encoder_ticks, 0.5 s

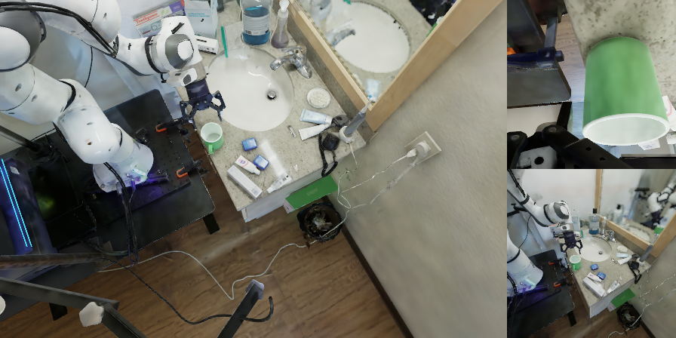R joints 8 -9 6 -160 -44 125 147, 308 -46 82, -11 -61 -79, 98 -18 0, 88. Camera 240 -510 957, 14 26 -95, 88 -47 0
2141,1949,2111,223,1551,3467,3719,88

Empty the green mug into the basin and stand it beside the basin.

2104,1974,2081,206,1483,3514,3736,88
